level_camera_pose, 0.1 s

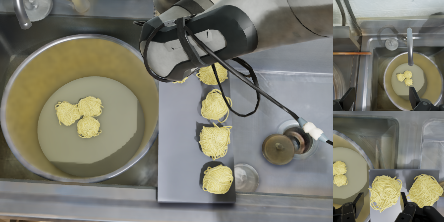R 19 879 477, -1 100 1, 100 1 0, 65. L -359 565 399, 1 89 46, 100 2 -6, 89. Camera 950, 0 92 38, 100 0 0
R505720369499600501600501500065 L410641350501589546600502494089

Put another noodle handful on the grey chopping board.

R499709365500600501600500502077 L410641350501589546600502494090
